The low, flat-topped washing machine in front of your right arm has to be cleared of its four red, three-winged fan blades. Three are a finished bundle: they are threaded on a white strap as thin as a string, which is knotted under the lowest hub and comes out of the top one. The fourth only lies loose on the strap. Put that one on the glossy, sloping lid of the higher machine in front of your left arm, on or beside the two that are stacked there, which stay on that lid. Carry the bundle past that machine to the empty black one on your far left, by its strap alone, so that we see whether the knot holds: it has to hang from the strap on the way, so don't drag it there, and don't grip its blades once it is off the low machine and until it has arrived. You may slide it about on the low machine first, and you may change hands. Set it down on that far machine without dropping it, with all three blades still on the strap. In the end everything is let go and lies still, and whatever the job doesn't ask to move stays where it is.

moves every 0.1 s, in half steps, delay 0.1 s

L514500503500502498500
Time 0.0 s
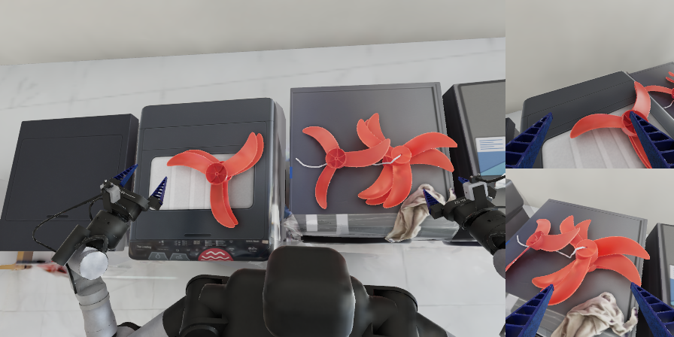C573 R605734297475559576595501531104e611702182 L395701309540526588591500458104e379704189

L528500506500506496500
L563500513501514492500
L589498519501518490500
L615498523501524486500
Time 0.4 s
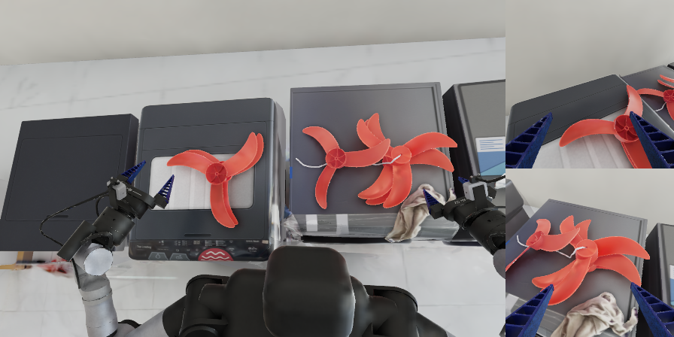C573 R605734297475559576595501531104e611702182 L404701311546524585588497453104e378705192

L628496526501528484500
L634498527501530484500
L634498527503528482500
L634498527501528482500
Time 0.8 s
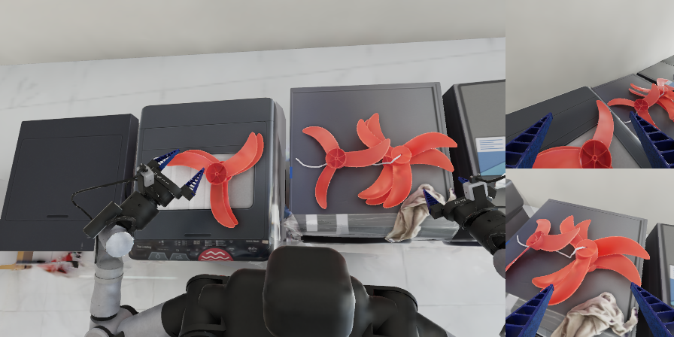C573 R605734297475559576595501531104e611702182 L429700317564516575577488437104e374704203

L636498525501530484500
L632498525503530484500
L630500526501528482500
L632500529499528484500
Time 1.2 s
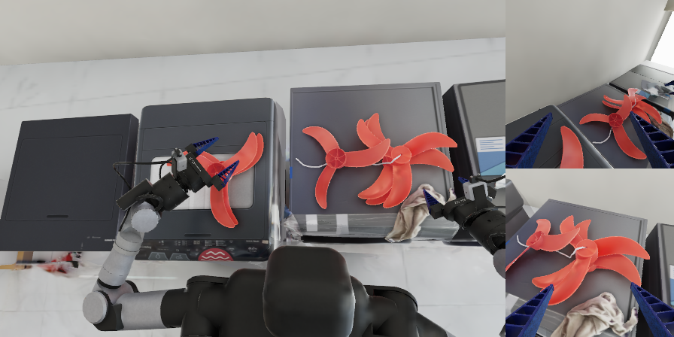C573 R605734297475559576595501531104e611702182 L457699323580506560560481423104e373704222

L632502527501530486500
L630510524501528490500
L632518525498528496500
L629532522498526504500
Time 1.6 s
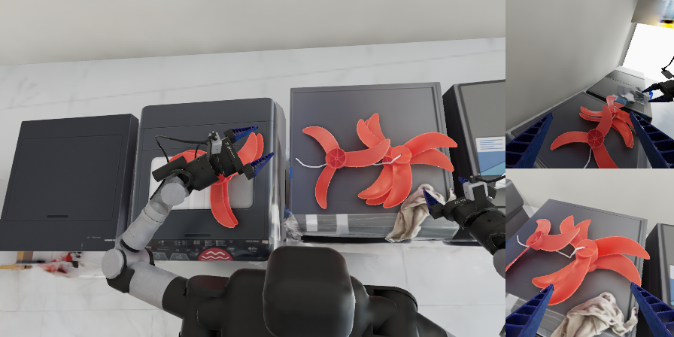C573 R605734297475559576595501531104e611702182 L484701328590498543541476412104e380710246

L625544520497524510500
L615566515494522524500
L605580512491520531500
L586590509493516540495
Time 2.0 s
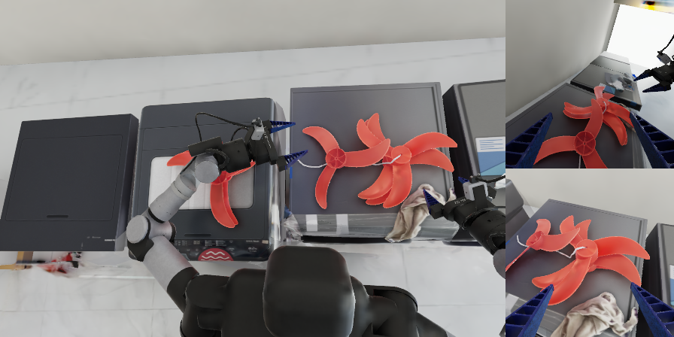C573 R605734297475559576595501531104e611702182 L509712332596510527529476407104e395711267

L572600504492514548495
L554598500494510550494
L544596498494508550500
L540598497494508552500
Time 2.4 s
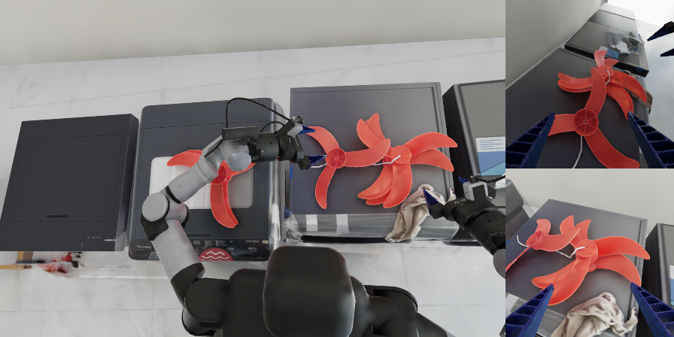C573 R605734297475559576595501531104e611702182 L522732332589543517528480406098e410703280

L542598499494508552500
L538592501496506548500
L534588501497504544500
L524562502495504532495
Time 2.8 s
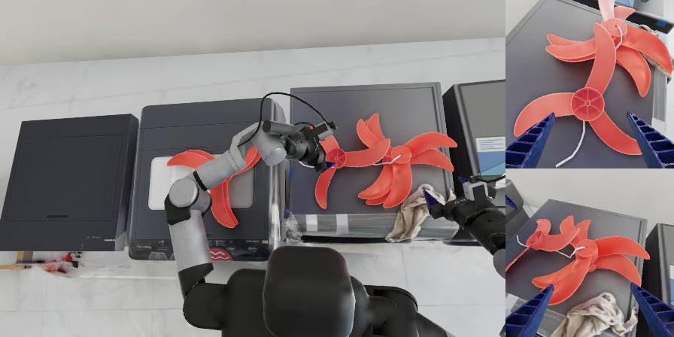C573 R605734297475559576595501531104e611702182 L531752331569572510529486405097e429698287

L514538503496502520495
L504516506499500508500
L500506502
L498502502
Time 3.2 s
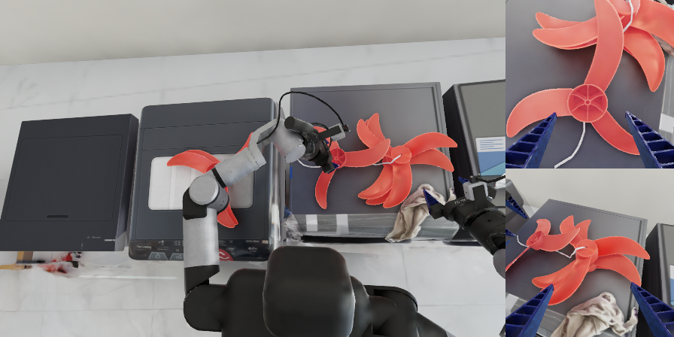C573 R605734297475559576595501531104e611702182 L534759331560580508529488405093e441697288

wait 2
L502516500
L504530502
L510550501500500502500
L512562501
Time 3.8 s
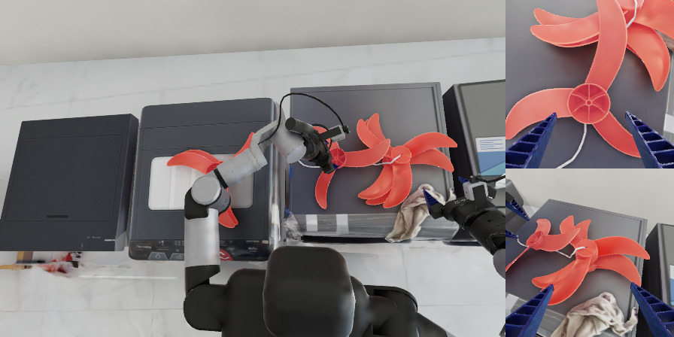C573 R605734297475559576595501531104e611702182 L535763332559580508529488405093e443699288

L514560499
L512550501498498502500
L514536501
L512530501
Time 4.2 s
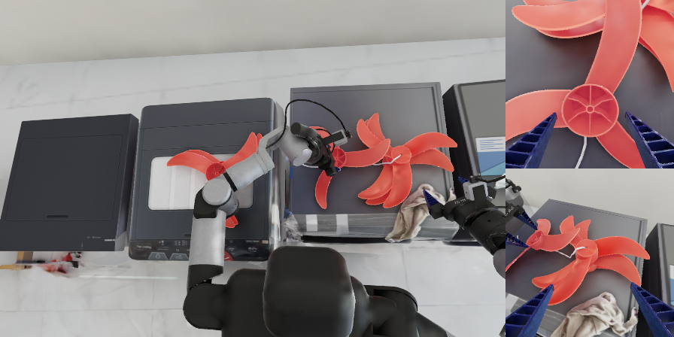C573 R605734297475559576595501531104e611702182 L537774331558581508529488405093e448705286

L506516502500500500460
L502506500500500500460
L500500500500500500460
L500500500500500500460
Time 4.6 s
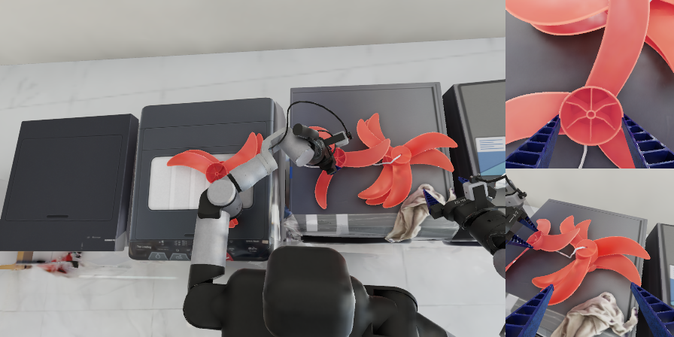C573 R605734297475559576595501531104e611702182 L538777332558581508529488405076e450707286

L500500500500500500460
L500500500500500500460
L500486500
L500472500500496502490
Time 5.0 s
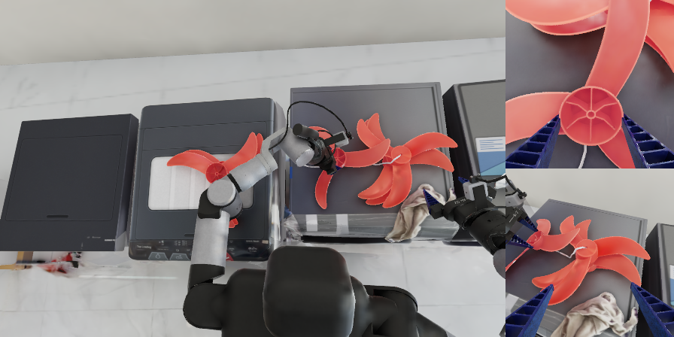C573 R605734297475559576595501531104e611702182 L538777331558581508529488405076e450706286

L502434502500490506490
L502406502499490508490
L504378502501488510490
L502364504501484510490
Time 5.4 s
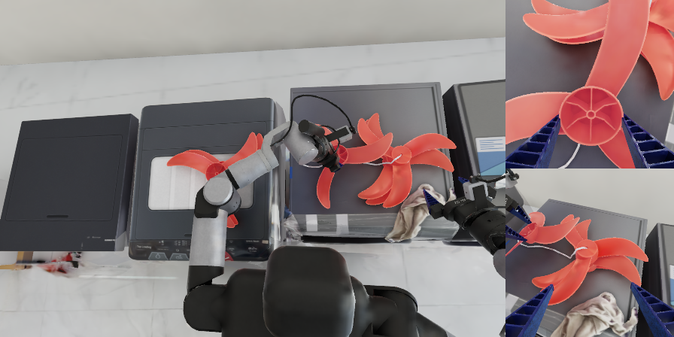C573 R605734297475559576595501531104e611702182 L538763331553584510537488408076e450697287

R488502505500496500500 L498356504501484510490
R477504510502492502500 L488360503499482512490
R448508524504482504500 L455376508499480512490
R427512536506476506500 L429390508499478514490
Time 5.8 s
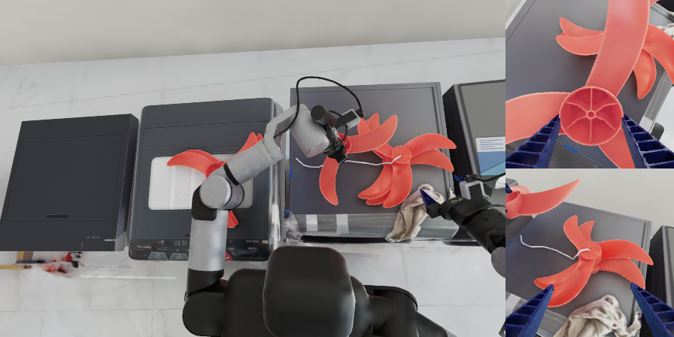C573 R601735299471558576594501535104e612702184 L535736332543589516549492413076e453681286

R408516545507470509500 L395428512499478514490
R400518546507466511500 L383454509499482510490
R396520548507466509500 L367484507499486510490
R398520548507466509500 L369496504499488510490
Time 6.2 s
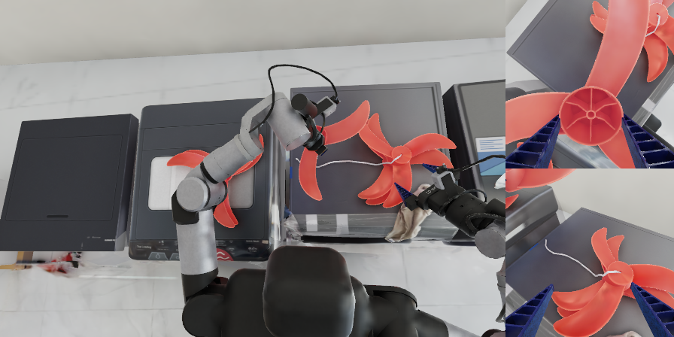C573 R582738308451552570583504555104e615704194 L512723334531593520562496422076e441673285

R402524546504466506500 L368502496499490508490
R408526545502468502500 L368502492500492506490
R410532543500468496490 L369504482500494506490
R414538541498468494490 L374506472502496506490
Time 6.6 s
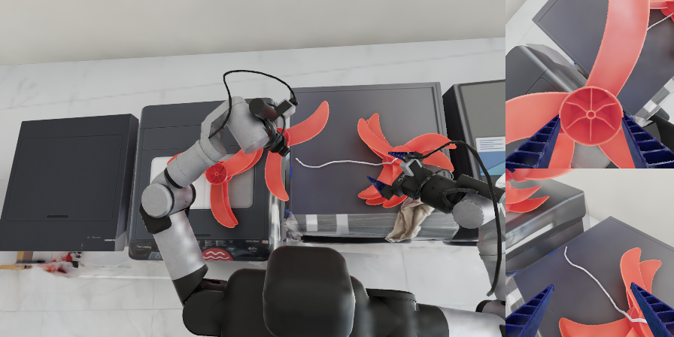C573 R562743317434549557567504574102e617707212 L484723333524594522568500427076e420673282

R425546538495470486483 L375506460502500506490
R429550534493472481488 L375508454502502506490e395492433
R437556531490472475479 L378510448504502504490e398490420
R444562528488474471484 L380512444504504504490
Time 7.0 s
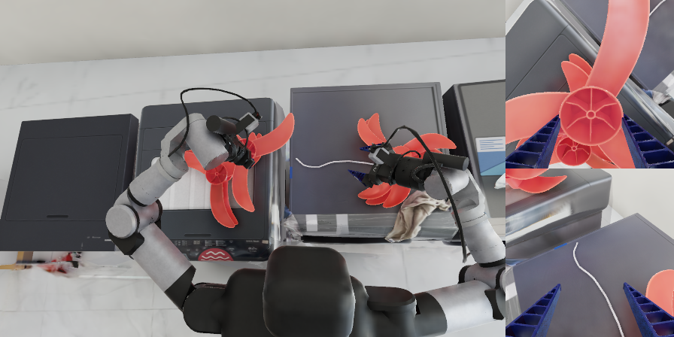C573 R547753324430559540550501587081e613711233 L457724325520595524568504427076e399673271

R452564524487476467474 L396510448
R456566521485478463482 L407506457502502502490
R460564521487480463475 L436504471
R460564519487478465483 L461504481502502500490
